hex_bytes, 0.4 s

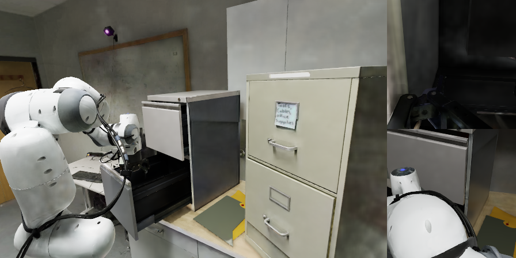R -315 483 927, 1 100 -2, 73 1 68, 83. Camera 760, -1 24 97, 100 5 0

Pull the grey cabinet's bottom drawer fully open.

7FA80480380080080000F
